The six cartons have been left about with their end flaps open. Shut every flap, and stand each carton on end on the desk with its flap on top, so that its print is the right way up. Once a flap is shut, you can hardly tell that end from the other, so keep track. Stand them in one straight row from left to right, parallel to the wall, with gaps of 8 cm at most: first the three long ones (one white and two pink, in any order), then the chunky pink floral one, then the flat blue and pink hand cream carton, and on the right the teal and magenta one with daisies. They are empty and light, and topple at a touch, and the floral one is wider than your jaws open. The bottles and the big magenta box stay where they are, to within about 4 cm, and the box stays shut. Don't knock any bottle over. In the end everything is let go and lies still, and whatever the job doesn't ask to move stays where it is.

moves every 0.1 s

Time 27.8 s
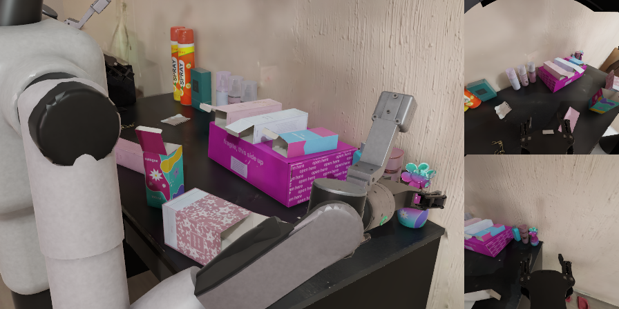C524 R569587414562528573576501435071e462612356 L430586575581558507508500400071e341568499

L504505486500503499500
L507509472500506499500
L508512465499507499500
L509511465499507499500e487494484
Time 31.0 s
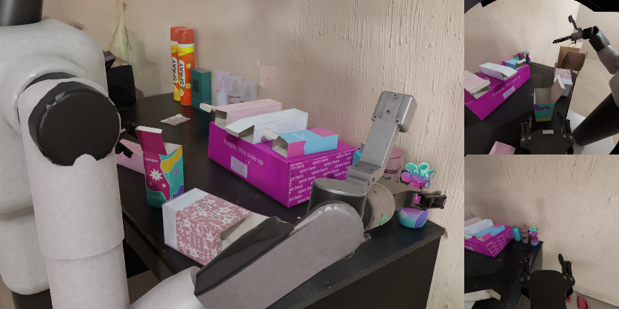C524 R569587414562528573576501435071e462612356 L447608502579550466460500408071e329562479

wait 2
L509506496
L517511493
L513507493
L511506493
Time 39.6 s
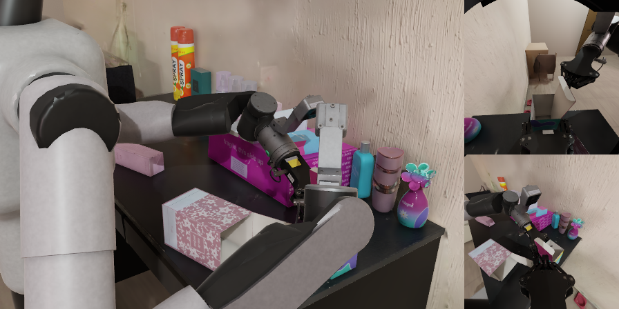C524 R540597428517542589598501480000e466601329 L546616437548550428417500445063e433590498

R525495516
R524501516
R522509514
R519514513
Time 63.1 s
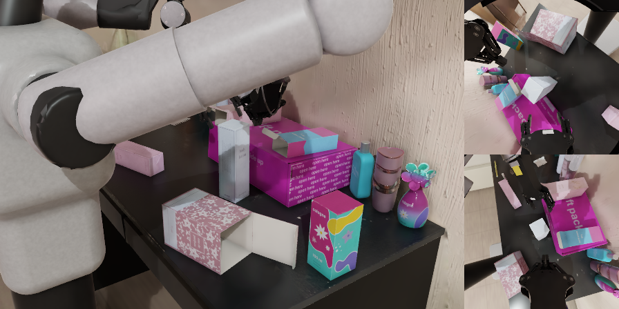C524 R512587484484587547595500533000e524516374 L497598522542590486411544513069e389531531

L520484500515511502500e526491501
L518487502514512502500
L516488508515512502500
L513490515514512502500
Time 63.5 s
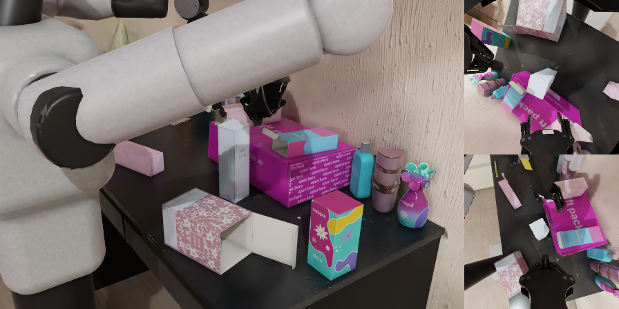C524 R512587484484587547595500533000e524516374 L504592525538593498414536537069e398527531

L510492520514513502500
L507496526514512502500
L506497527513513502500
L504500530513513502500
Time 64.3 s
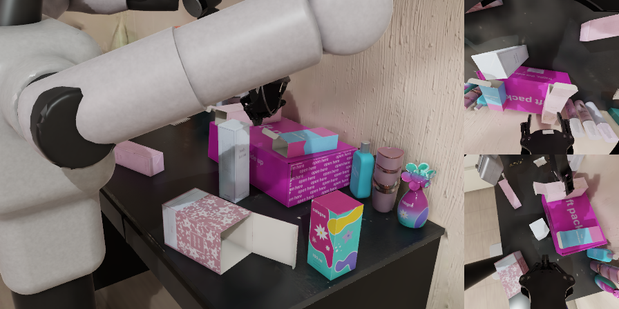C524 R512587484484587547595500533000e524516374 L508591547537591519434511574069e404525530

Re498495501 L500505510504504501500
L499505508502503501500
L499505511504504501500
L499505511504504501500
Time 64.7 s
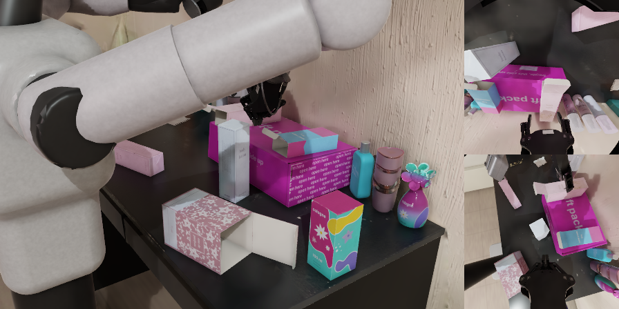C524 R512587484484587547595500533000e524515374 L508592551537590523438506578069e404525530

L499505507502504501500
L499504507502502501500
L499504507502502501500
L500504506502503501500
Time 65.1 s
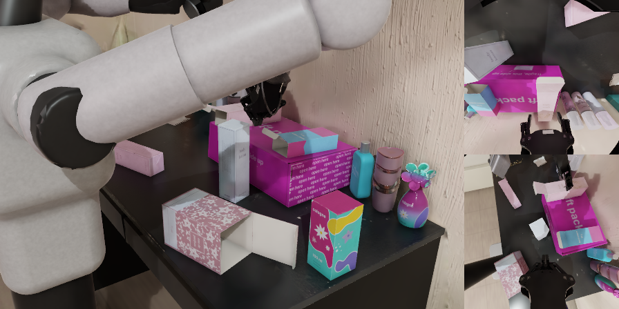C524 R512587484484587547595500532000e523515374 L508593554537590524442502581069e405526530

L499504506502502501500
L500503504502502501500
L500502502
L500502500
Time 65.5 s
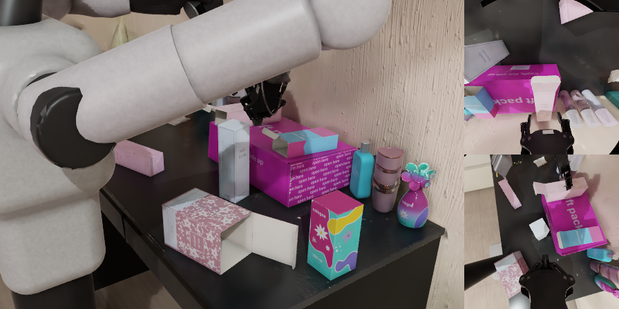C524 R512587484484587547595500533000e523515375 L508593556537589525443500582069e405526530

L499502500
L499502500
L499502500
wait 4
L504508503
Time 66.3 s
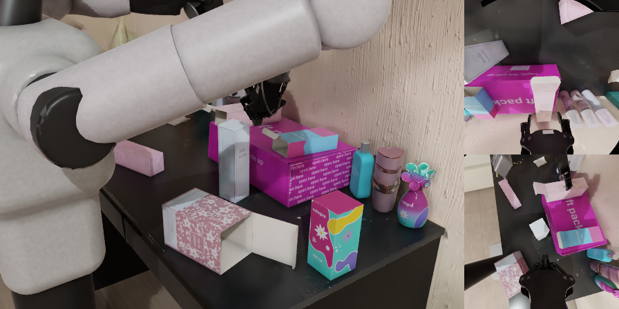C524 R512587484484587547595500533000e523515375 L508594556537589525444500583069e406526530

L509516507
L509519507
L507517505
L506514503
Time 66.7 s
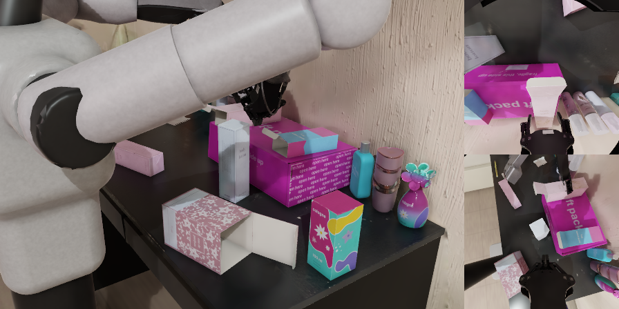C524 R512587484484587547595500533000e523515375 L511601558537589525444500583069e409529530

L505511503
L504509503
L503507502
L503506501
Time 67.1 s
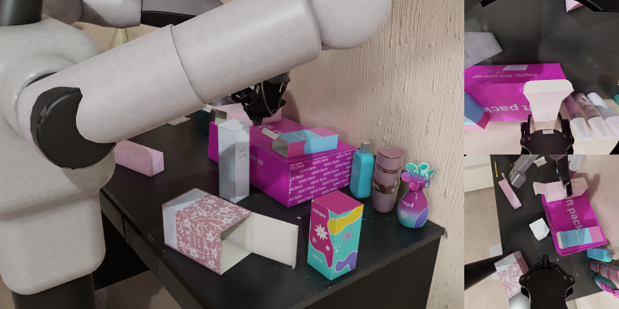C524 R512587484484587547595500533000e523515375 L512604559537590525444500583069e411530530

L503503501
L503503502
L503504502
L503505502
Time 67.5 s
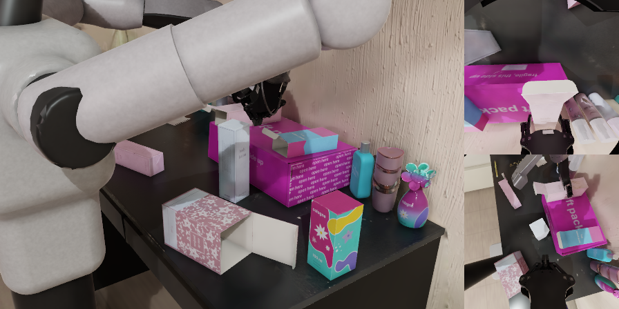C524 R512587484484587547595500533000e523515375 L513606559537590525444500583069e412531530

L502503501499500500476
L501501501499500500476
L500500501500500500484
L500500500500500500493
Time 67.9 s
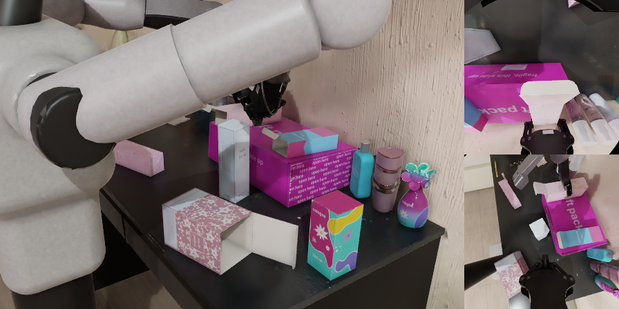C524 R512587484484587547595500533000e523515375 L513606560537590524444501583053e413531530

L501500500500500500493
L501500500500500500493
L500500499500500500504
L500500499
L500500500500500500490
L500499500
L491488495498497498490
L483477490497494497490
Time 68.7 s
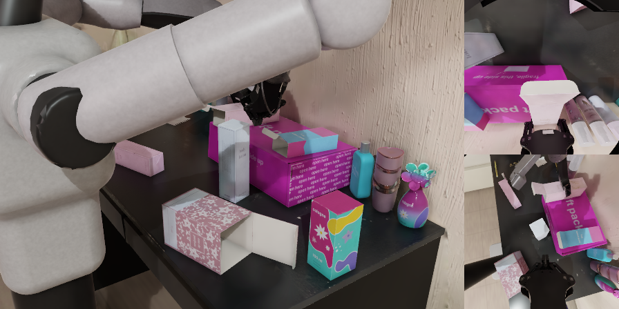C524 R512587484484587547595500533000e523515375 L511604558536590524441503581053e410531530

L485475493498494497490
L481483490496493496490
L473491486494490495490
L470494487494489495490
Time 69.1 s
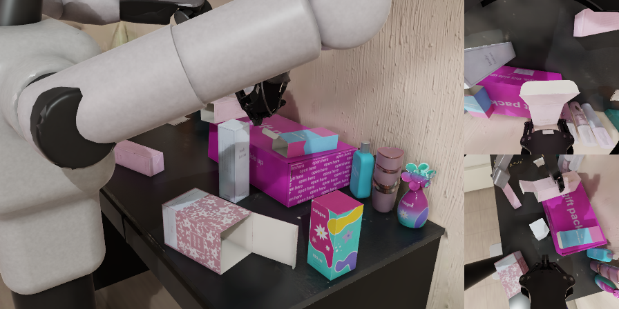C524 R512587484484587547595500533000e523515375 L501599553538590522432512572053e397530531

L470492487494489495490
L468491487493488495490e459513498
L476492491494491495490e469512498
L479493494492490495490
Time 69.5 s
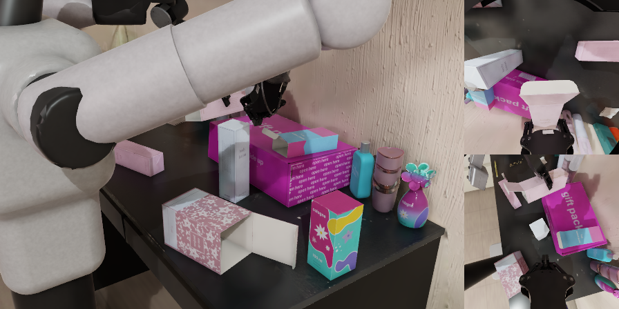C524 R512587484484587547595500533000e523515375 L490597548541589519423523559053e383533531

L476492497489487495490
L476492502487486495490
L478494505487486497490
L478497509487486499490
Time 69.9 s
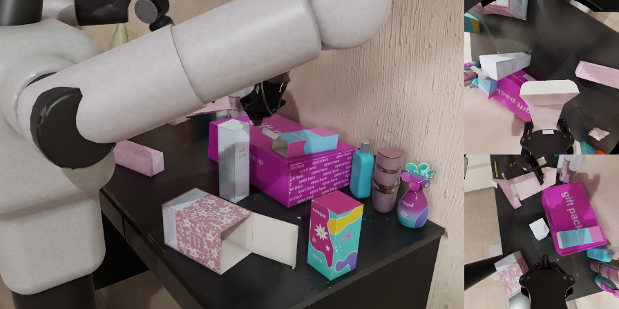C524 R512587484484587547595500533000e523515375 L481595547542590509415536537053e373535528

L476498511487486500490
L475501512486486500490
L476503510486486500490
L477507507486486501490
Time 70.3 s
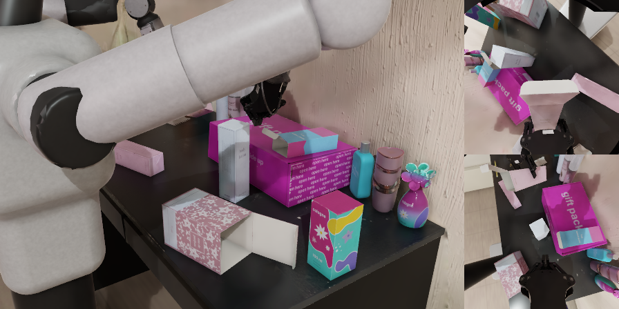C524 R512587484484587547595500533000e523515375 L471596550541591498410541512053e368537527

L479510503486486502490
R491501508504496494500 L483513499485487502490
R482501515508492489500 L487514495485488502490
R473501517509490487500 L492516492484488502490
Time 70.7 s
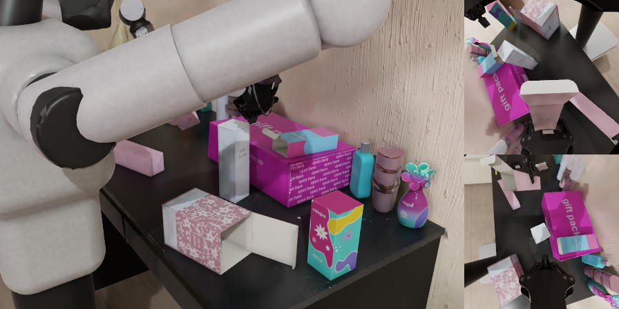C524 R508587489491585553592487538000e523514376 L466600548540590484409539487053e365538526

R474501516509491487500 L497516489484489501490
R472502516509491487500 L503516489484490501490
R472502516509491487500 L509514488483490500490
R471502515509491487500e501509514 L514512487483490500490
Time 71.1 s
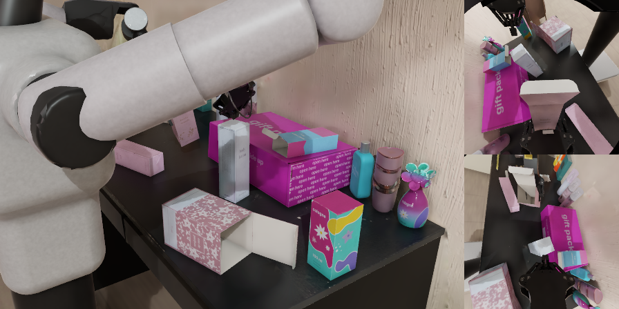C524 R499586496501577564581463544000e523515380 L468605542544584469413533464053e367539526

R472502515509491487500e501511516 L515512486483490500490
R471505515508491488500 L516511485484491499490
R471505516509492487500 L515510485484491499490
R473507516508493488500 L514507486485492499490
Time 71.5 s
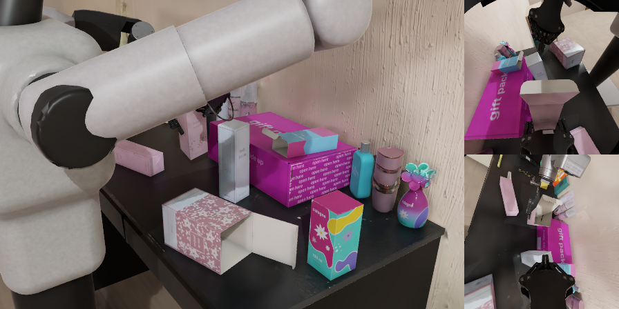C524 R490587504508566574567441545000e522518387 L475608535551573455419523446053e371540528

R476510512506493490500 L512506489487493499490
R482508510505495492500e499513516 L510505492490494499490
R489506505502497496500e500511508 L504504496495497500490
R491505504502498498500 L504502497496497500490
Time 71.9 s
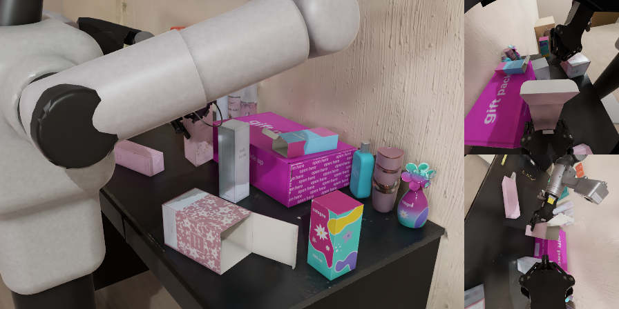C524 R484589508510560579558432545000e521521394 L479610532556567450424517438053e373541529

R492503506503498496500 L506501496494497500490
R491505505503498496500 L505502495495497500490
R493505504502498497500 L503503497496498500490
R494505503501498497500 L503502497496498500490
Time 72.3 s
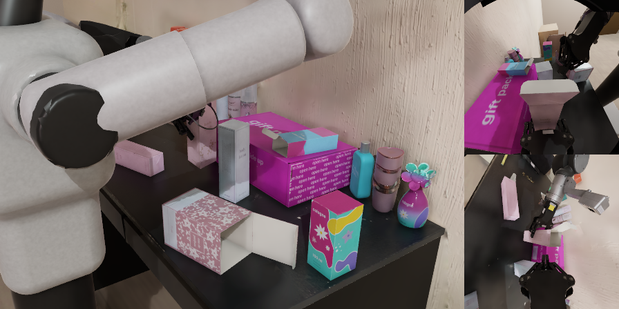C524 R481589510511557582553427543000e521523397 L481610530558562448426513434053e374541529

R494503503501498497500 L503502497497498500490
R495503503502499497500 L504501497497498500490
R496503504502499497500 L503501497496498500490
R497504502 L502501498
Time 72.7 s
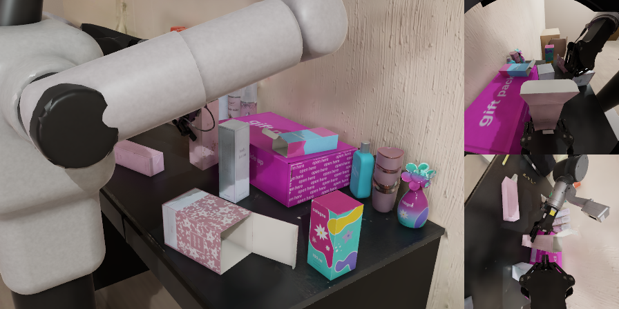C524 R479590511511554583549424543000e520523399 L482610529560560446428510431053e375542529

hold
hold
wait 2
R491503508504498493500 L508503494493496499490
R481506517508496487500 L515506488486493498490
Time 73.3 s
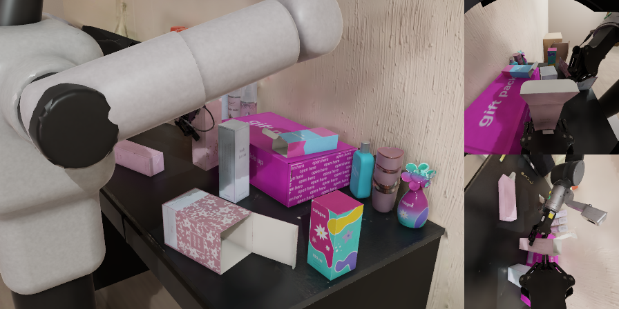C524 R478590514514549586542418539000e518525403 L485610528563555445431506427053e376543530

R474511519508495486500 L509518489489495499490
R476510520509496485500e485527531 L504527495495498500490
R481507522509496485500e485528528 L501522498
R483508523508496486500 L500514499
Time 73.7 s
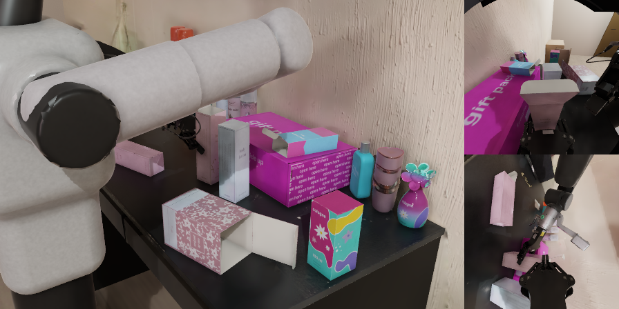C524 R469592523518532593520406529000e512533415 L487618525565550443434500425053e380545531

R495501528508497485500 L500505500
R503497532508497485500
R505496521506499491500e494512508
R512494511502500497500e505510497
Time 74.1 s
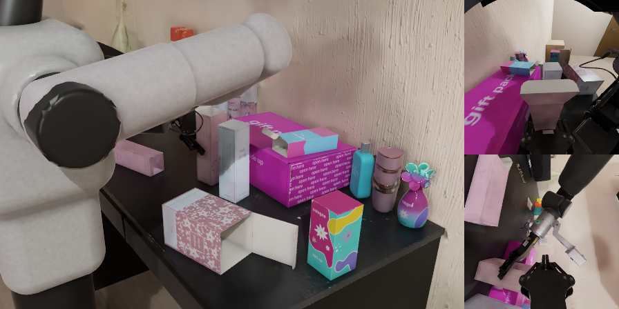C524 R470591533518520596503402520000e507535421 L487618525565550443434500425053e381546531

R519494508
R524484501
R522479490
R521487483e520498476
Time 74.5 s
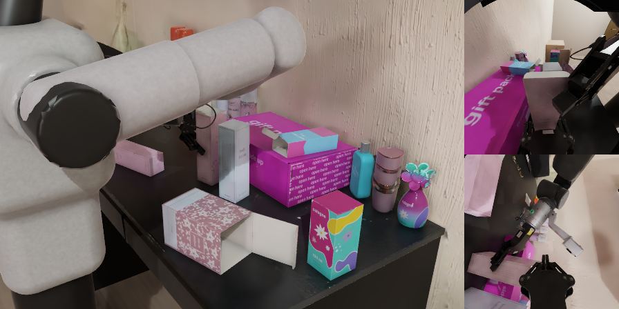C524 R478586532519520596504402520000e511533416 L487618525565550443434501425053e381546531

R522494481e521505474
R522509481
R519516483
R513523488
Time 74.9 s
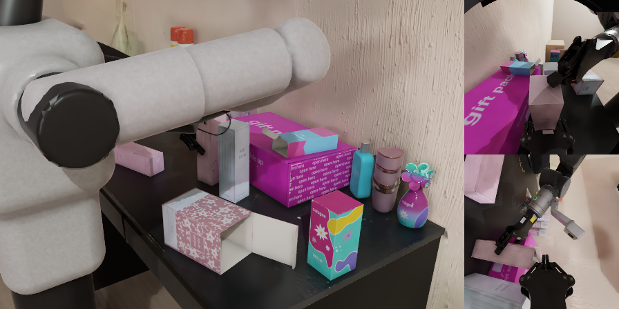C524 R485589525519520596504402520000e517535408 L487618525565550443434501425053e381546531

R509525492
R504516496e504516495
R504511497e503511496
R504501494497502501500 L499501500500500500519
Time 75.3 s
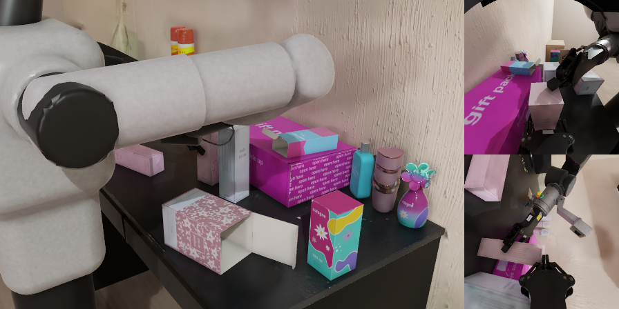C524 R486592524519520596504402519000e519539406 L487618526565550443434501425054e381546531

R502485493 L499501500500500500519
R499482486 L494496505500500500514
R497484483 L490490509
R497490483 L490489512
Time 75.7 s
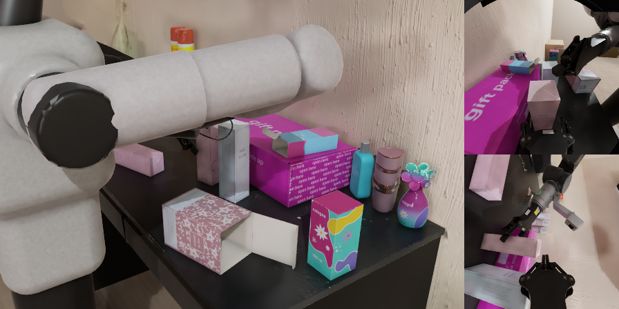C524 R486588518519521596504402520000e520536403 L484618527565550442433500425070e379545530

R498492489 L494491509
R500495495 L495492508
R500497498 L494492507
R500498499 L495492508
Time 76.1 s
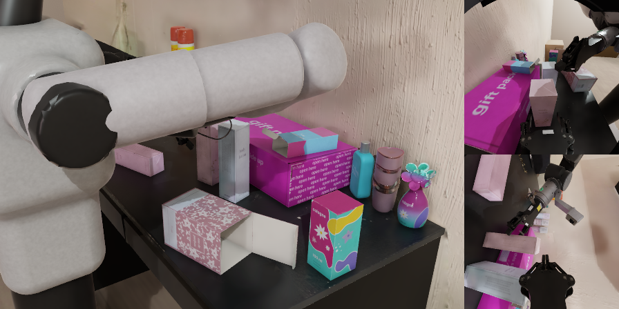C524 R485586516519521596504402520000e521535401 L481615529565550443433500425070e377545530

L496493506
R501498500 L497494506
R501498500 L497494505
L497494506
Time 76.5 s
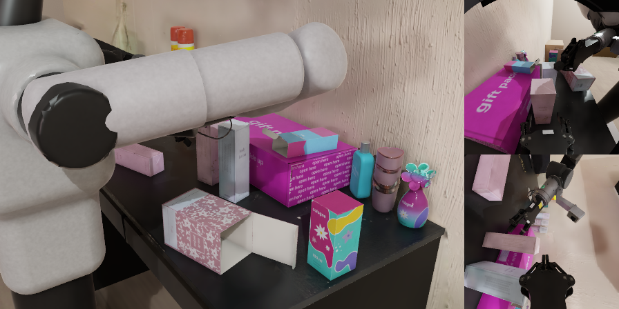C524 R486586516519521596504402520000e521535401 L480614531565550443434500425070e376544530

L497494505
L498495504
L500496502
L500497501
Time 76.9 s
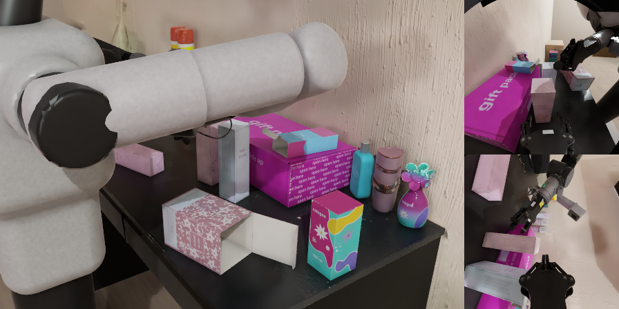C524 R486586516519520596504402520000e521535401 L479613532565550443434500425070e375544529

L501497501
L501497501
L501497501
L500498501
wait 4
R505492493 L487503507503499503500
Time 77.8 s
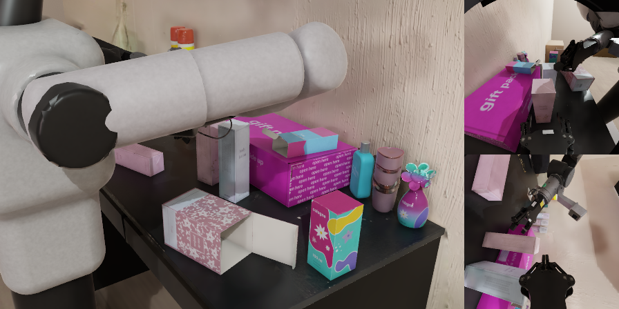C524 R486586516519521596504402520000e521534400 L478613533565551443434501425070e374544529

R509483486 L474506514506498505500
R512478484 L468506517507497506500
R512478484 L468507515507497506500
R512478483 L468505515507497506500
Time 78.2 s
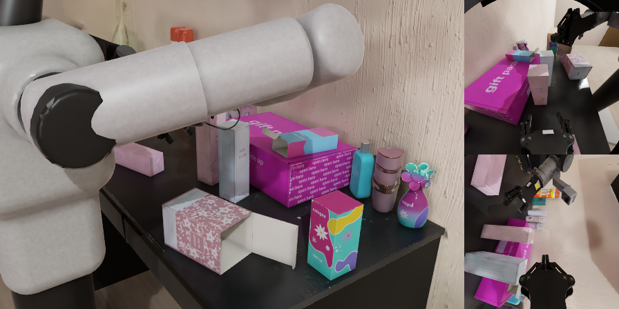C524 R490578509519521596504402520000e524528392 L466616539562562452436503423070e366542526

R512478483 L468505515507497507500
R507487490 L468504514507497506500
R503495497 L468503514508497506500
L467504514508496506500
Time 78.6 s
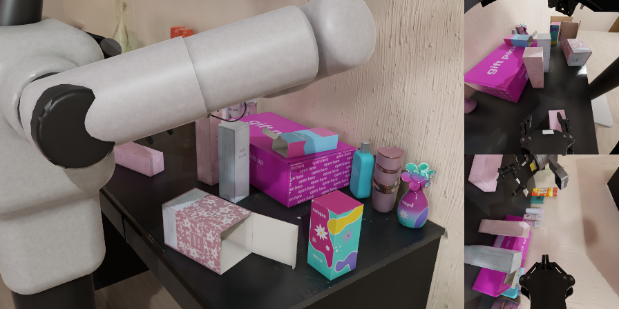C524 R493573506520520596504402520000e525524386 L452619546556573462439505421070e356542521

L468502512507496505500
L467501510507497505500
L469501509507497505500
L481500505504498503500
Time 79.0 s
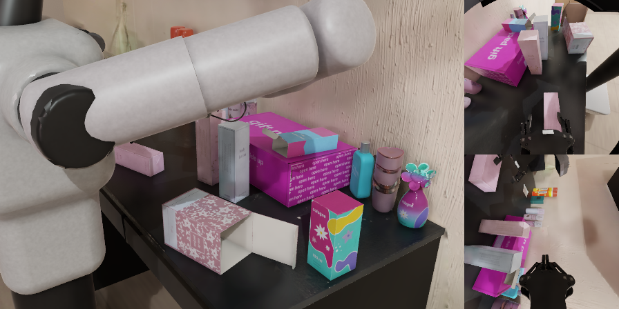C524 R493573506519520596504402520000e525524386 L439619550552580472443509419070e348541515

L485500503503499502500e492493493
L484501503503499503500e493492493
L481505502503499504500
L486503502502499503500
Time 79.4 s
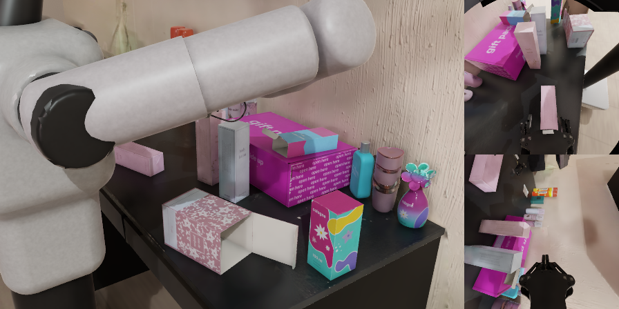C524 R493573506519520596504402520000e525524386 L433620551550583476443510418070e345540512

L490502502502499501500
L491502501502499501500
L492502500
L493501500501500501500
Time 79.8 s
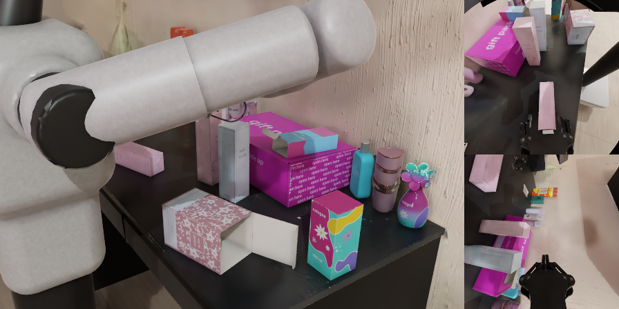C524 R493573506519520596504402520000e525524386 L430620552549585479444511418070e343539510

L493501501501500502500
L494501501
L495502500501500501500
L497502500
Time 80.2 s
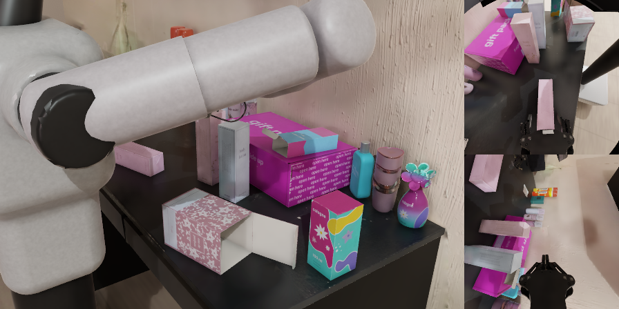C524 R493573506519520596504402520000e525524386 L427620553548586480444512418070e343539509

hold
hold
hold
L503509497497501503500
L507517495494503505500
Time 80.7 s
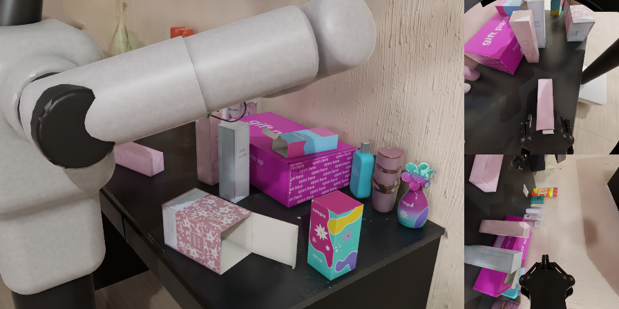C524 R493573506519520596504402520000e525524386 L428622552545586477443508418070e344539511

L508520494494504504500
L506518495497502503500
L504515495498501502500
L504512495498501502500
